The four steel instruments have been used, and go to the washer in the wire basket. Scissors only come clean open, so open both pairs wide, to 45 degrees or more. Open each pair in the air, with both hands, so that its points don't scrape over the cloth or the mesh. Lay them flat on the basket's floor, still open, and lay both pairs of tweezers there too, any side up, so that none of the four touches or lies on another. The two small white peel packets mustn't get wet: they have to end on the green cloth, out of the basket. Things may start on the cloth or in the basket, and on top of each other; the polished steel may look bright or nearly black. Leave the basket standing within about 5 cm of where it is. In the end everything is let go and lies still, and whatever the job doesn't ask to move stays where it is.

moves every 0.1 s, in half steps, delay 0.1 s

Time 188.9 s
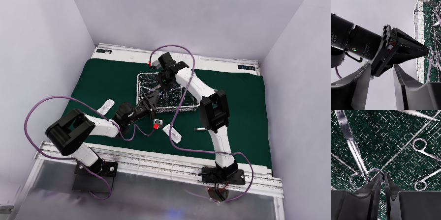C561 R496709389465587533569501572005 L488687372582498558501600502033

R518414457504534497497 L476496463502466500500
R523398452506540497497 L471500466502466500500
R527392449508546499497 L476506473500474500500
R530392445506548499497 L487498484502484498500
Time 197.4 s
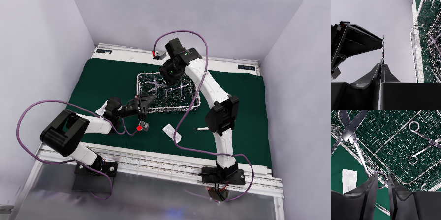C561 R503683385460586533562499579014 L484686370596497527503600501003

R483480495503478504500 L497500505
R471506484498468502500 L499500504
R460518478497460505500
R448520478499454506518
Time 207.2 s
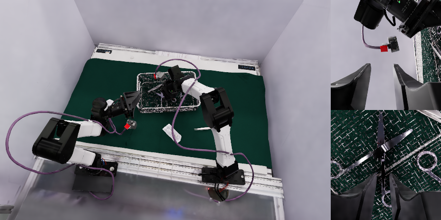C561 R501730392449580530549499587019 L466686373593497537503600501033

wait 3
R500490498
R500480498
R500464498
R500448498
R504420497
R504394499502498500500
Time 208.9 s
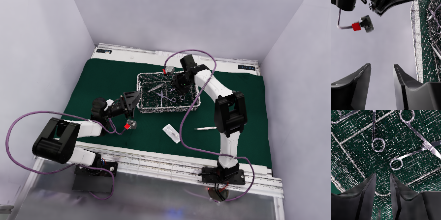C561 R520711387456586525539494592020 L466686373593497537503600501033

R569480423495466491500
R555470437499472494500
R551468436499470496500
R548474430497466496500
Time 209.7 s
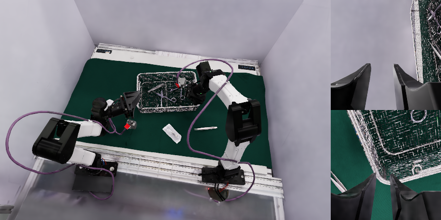C561 R541710372461591513518494598020 L466686373593497537503600501033

R548488406492464501500
R536486420492470503500
R530492419493468505506
R525500415493466505506
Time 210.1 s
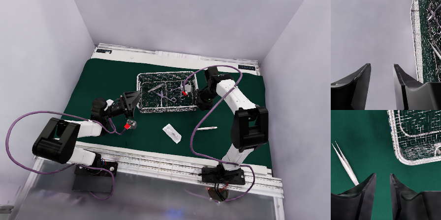C561 R549710364461592507507495600021 L466686373593497537503600501033

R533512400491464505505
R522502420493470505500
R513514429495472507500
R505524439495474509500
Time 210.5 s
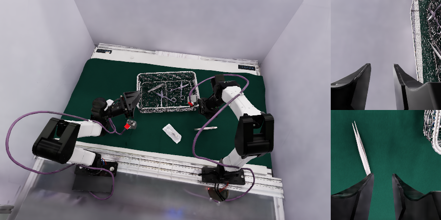C561 R555713354461592500495498600026 L466686373593497537503600501033

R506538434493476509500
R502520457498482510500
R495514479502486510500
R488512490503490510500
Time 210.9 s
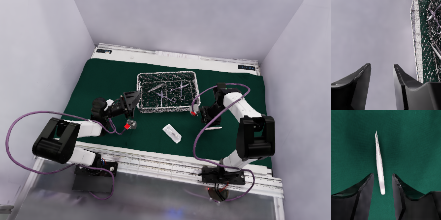C561 R558719347461592494489502599026 L466686373593497537503600501033

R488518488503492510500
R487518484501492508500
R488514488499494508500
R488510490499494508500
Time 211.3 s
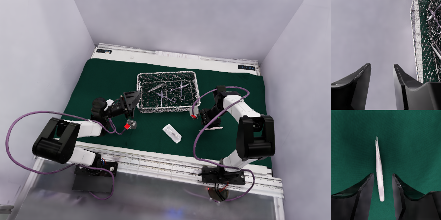C561 R558723346461592494487500599026 L466686373593497537503600501033

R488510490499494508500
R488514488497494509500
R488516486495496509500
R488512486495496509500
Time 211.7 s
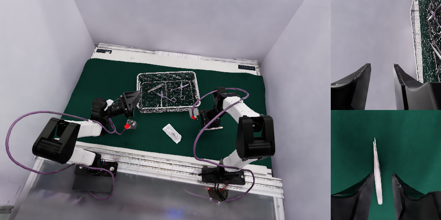C561 R558725347461592496486498599026 L466686373593497537503600501033

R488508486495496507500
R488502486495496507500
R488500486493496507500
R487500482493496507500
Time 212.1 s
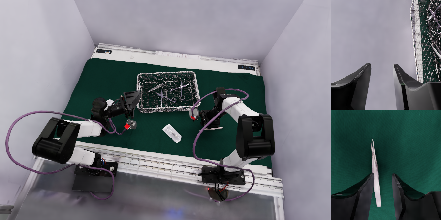C561 R558726348461592497486497599026 L466686373593497537503600501033

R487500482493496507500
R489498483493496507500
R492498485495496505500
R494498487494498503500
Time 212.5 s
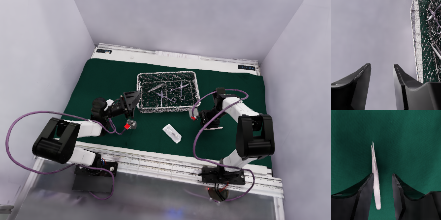C561 R557727347458591496485498599026 L466686373593497537503600501033

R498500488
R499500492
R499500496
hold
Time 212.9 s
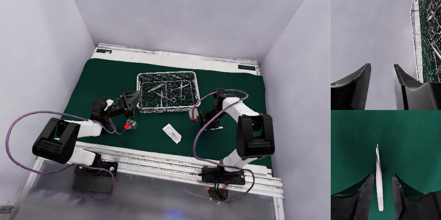C561 R557726346457590494485500599026 L466686373593497537503600501033

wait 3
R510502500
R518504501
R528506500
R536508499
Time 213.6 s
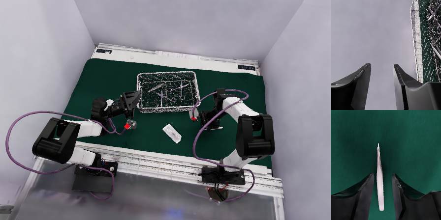C561 R557727346457590494484500599026 L466686373593497537503600501033

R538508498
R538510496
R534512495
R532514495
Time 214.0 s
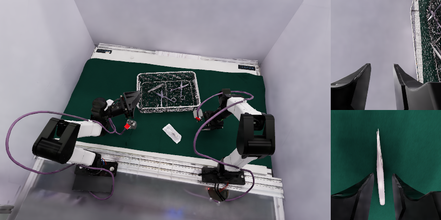C561 R563728346457590494486499599026 L466686373593497537503600501033

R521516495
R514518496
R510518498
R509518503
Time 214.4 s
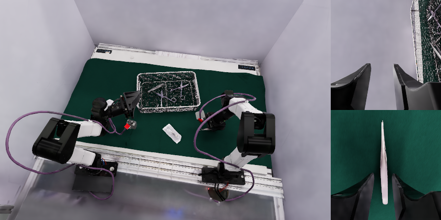C561 R565730344457590492484501599026 L466686373593497537503600501033

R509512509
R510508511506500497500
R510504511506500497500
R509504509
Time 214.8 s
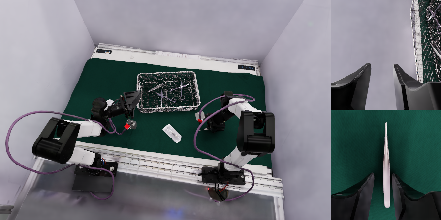C561 R565731344457590491484502599026 L466686373593497537503600501033

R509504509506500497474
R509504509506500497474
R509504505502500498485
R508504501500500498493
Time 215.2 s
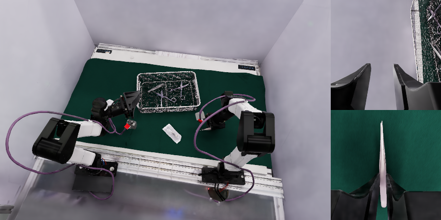C561 R565731345456590493484500599008 L466686373593497537503600501033

R508504499499500496493
R506504499499500496493
R506492499
R506478497
R504460497
R504442501
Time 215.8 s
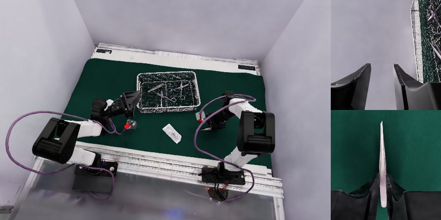C561 R565731345457590493484500599008 L466686373593497537503600501033

R503418504
R500400510
R497418507
R496444499
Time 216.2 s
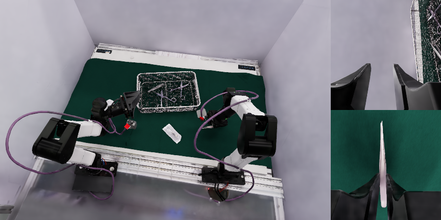C561 R566722346458591494484499599008 L466686373593497537503600501033

R495466495
R496474499
R495474505
R495474507
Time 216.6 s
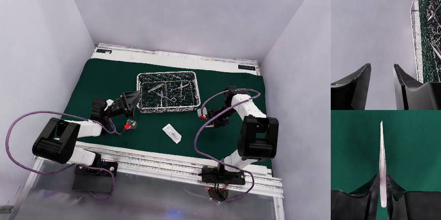C561 R566720344458590491484502599008 L466686373593497537503600501033

R495476509
R495482507
R496490503
R496496499
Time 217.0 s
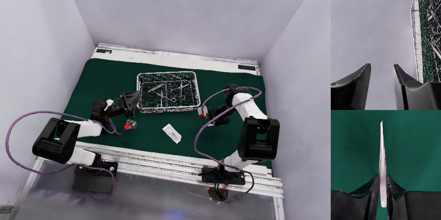C561 R566718346458591493484500599008 L466686373593497537503600501033

R496500499
R496500501
R496500501
R496500503
R496500503
R496500503
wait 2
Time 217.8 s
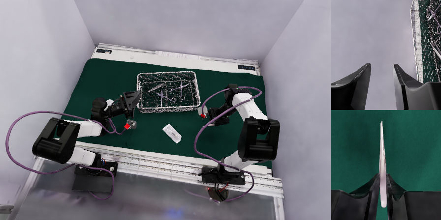C561 R566717345458591493484500599008 L466686373593497537503600501033

hold
hold
hold
R500478502
R500456502
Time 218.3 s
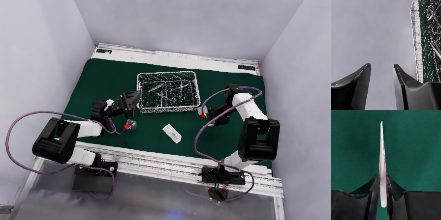C561 R566717345458590493484500599008 L466686373593497537503600501033

R488444524
R476446540498498500493
R474468530
R465490534488498500493
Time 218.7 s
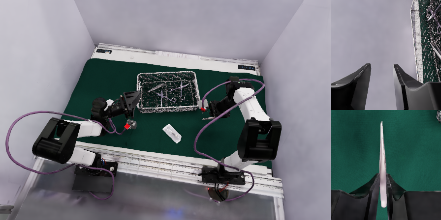C561 R564707354458591499482493598008 L466686373593497537503600501033

R459504535486500498493
R451500552488500498493
R444500559491500497493
R442504557491500497493
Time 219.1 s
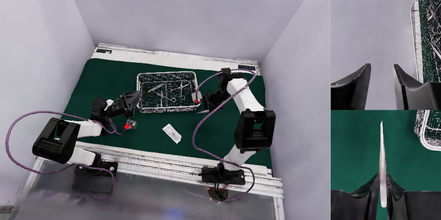C561 R556706362458591496480496598008 L466686373593497537503600501033

R439506554491500497493
R457510535491502497493
R454512531491502497493
R448514530491502497493
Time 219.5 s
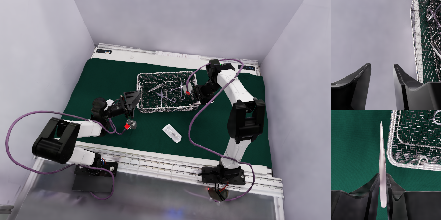C561 R548705371458591494479496598008 L466686373593497537503600501033

R434514545491500497493
R446518531491500497493
R447522524491502497493
R444522521491502497493
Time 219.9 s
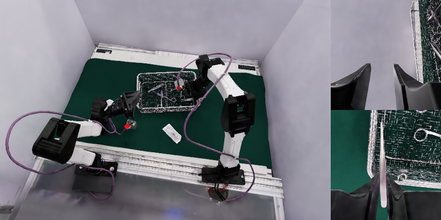C561 R538706377458590493477497597008 L466686373593497537503600501033

R428522533494502499493
R441522523493500497493
R444540515491502497493
R448552514493502497493
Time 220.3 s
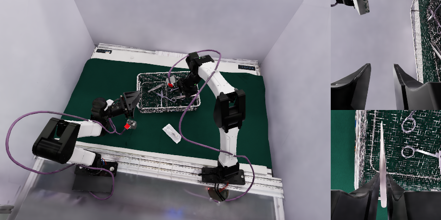C561 R528707382458590492475497597008 L466686373593497537503600501033

R452552515496502499493
R466568513
R481570511
R494566511
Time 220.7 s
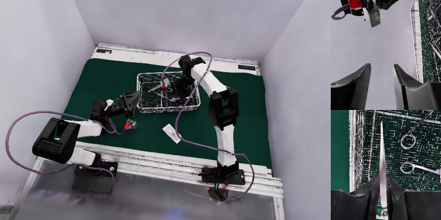C561 R522714383458590490476499597008 L466686373593497537503600501033

R497570505
R497566507
R499562506
R501560504
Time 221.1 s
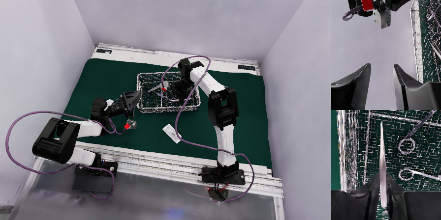C561 R522719383458590491476498597008 L466686373593497537503600501033

R500554502
R502550500
R502550498
R504552497495502497493
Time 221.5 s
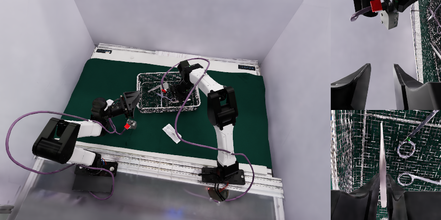C561 R522722384458590492476498597008 L466686373593497537503600501033

R503548495495502497493
R503546495495502497493
R503542495495502497493
R503538495
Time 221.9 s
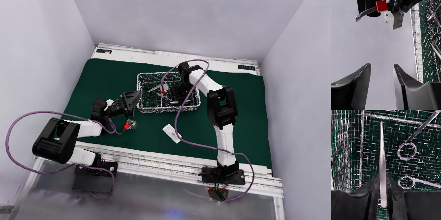C561 R522725384458590492476498597008 L466686373593497537503600501033

R505538495495500497493
R505536493493500497493
R505536493493500497493
R505534493493500497493
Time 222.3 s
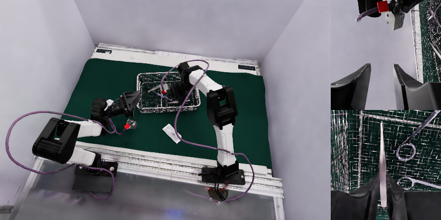C561 R521725384458590492477498597008 L466686373593497537503600501033

R503532493495500497493
R503526493
R503518495
R502508500
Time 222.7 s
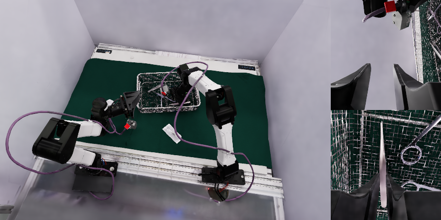C561 R522729383458590489477501597008 L466686373593497537503600501033

hold
hold
hold
hold
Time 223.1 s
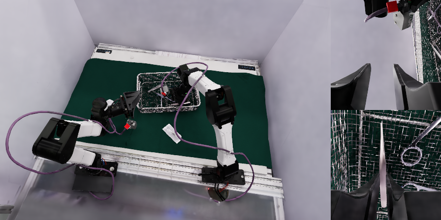C561 R522729383458590490477500597008 L466686373593497537503600501033

hold
R502500500500500498515
R502500500500500498515
R502500500500500498513
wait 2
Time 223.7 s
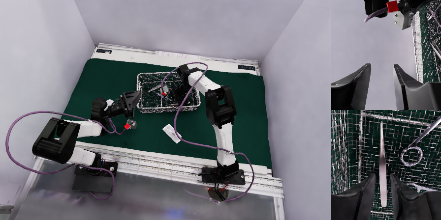C561 R522729383458590490477500597022 L466686373593497537503600501033

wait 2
R500488500
R500478498
R500462500
R498444502
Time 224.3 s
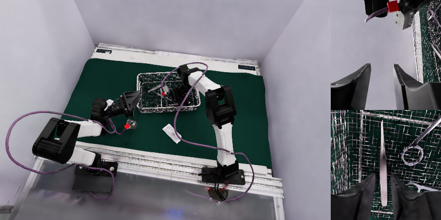C561 R522729383459591489477501597022 L466686373593497537503600501033

R503424504502504502500
R508408501502506502500
R527398490502520502500
R546388481505530503500
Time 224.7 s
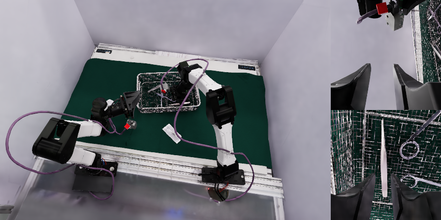C561 R522722383460591489478503598022 L466686373593497537503600501033

R564384472509542505500
R581388463509552505500
R584406457507556505500
R578420456505558505500
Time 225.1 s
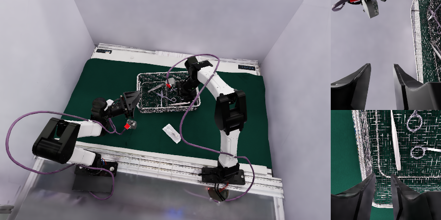C561 R532708376458591499499501600022 L466686373593497537503600501033

R570434455507558507507
R566438457509558509507
R547452477509542507505
R543454477511542508506
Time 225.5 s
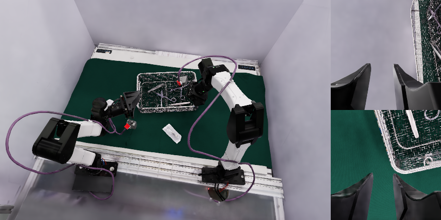C561 R541700366458590509525502597028 L466686373593497537503600501033

R541464478511540508506
R537472474509536507505
R535466480513534506506
R528468488513530506505
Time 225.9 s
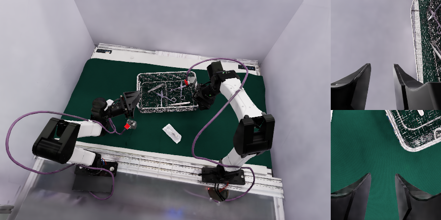C561 R545698360458589515539502592035 L466686373593497537503600501033

R528476486511530506500
R521480495511522504500
R518480497511520504500
R516482500511518504500
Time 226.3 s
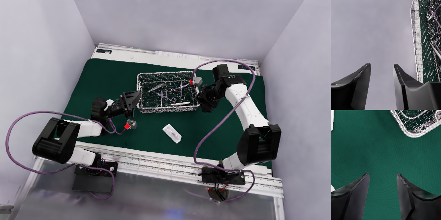C561 R547696356459589521550502587039 L466686373593497537503600501033

R518484497511518504500
R520482497513518504500
R518482499513516504500
R518482499513516504500
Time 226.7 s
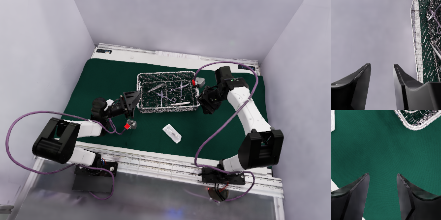C561 R549696353459588524556503583039 L466686373593497537503600501033

R514484502513514504500
R511486506512510502500
R508486511512508502500
R508486513512506502500
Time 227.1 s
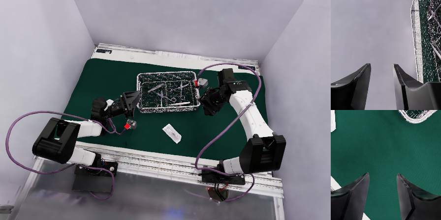C561 R550695352460588526559503581039 L466686373593497537503600501033

R508488513512504502500
R508488513512504500500
R506486511510502500500
R502490510508502501500
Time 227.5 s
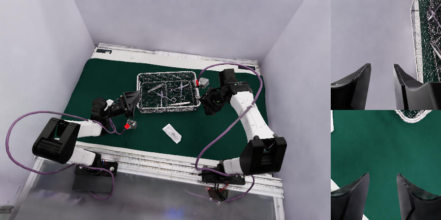C561 R550695352460587529560501580039 L466686373593497537503600501033

R501496506
hold
hold
hold
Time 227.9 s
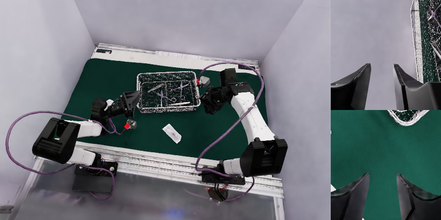C561 R550694354460586532561499579039 L466686373593497537503600501033

hold
hold
hold
hold
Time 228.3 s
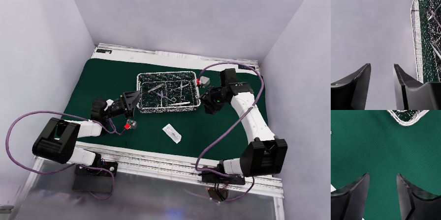C561 R550694354460586532561499579039 L466686373593497537503600501033

hold
hold
hold
hold
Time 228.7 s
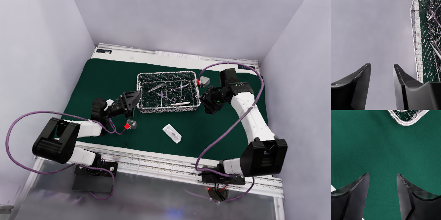C561 R550694354460586532561499579039 L466686373593497537503600501033

hold
hold
hold
hold
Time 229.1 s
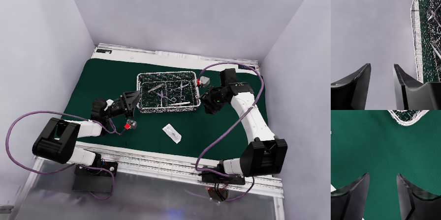C561 R550694354460586532561499579039 L466686373593497537503600501033

done
